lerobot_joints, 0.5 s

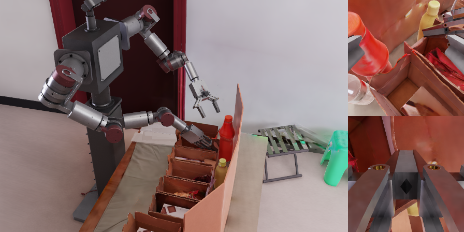R joints 145 -101 -105 -38 -5 44 -47, 604 -30 176, 70 26 -66, 71 -16 69, 0. L joints 45 82 -41 -89 -15 65 -34, 549 94 302, 60 -47 -65, -61 -79 1, 82. Camera 903 -1478 1393, -28 78 -56, 94 34 0
{"right_j1.pos": 144.8, "right_j2.pos": -100.9, "right_j3.pos": -105.0, "right_j4.pos": -37.9, "right_j5.pos": -4.7, "right_j6.pos": 43.9, "right_j7.pos": -47.5, "right_grip.pos": 0, "left_j1.pos": 45.3, "left_j2.pos": 82.4, "left_j3.pos": -41.5, "left_j4.pos": -88.6, "left_j5.pos": -15.2, "left_j6.pos": 65.4, "left_j7.pos": -33.7, "left_grip.pos": 100}

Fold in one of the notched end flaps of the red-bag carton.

{"right_j1.pos": 143.3, "right_j2.pos": -102.5, "right_j3.pos": -107.2, "right_j4.pos": -36.4, "right_j5.pos": -9.4, "right_j6.pos": 42.3, "right_j7.pos": -43.1, "right_grip.pos": 0, "left_j1.pos": 45.3, "left_j2.pos": 82.4, "left_j3.pos": -41.5, "left_j4.pos": -88.6, "left_j5.pos": -15.2, "left_j6.pos": 65.4, "left_j7.pos": -33.7, "left_grip.pos": 100}
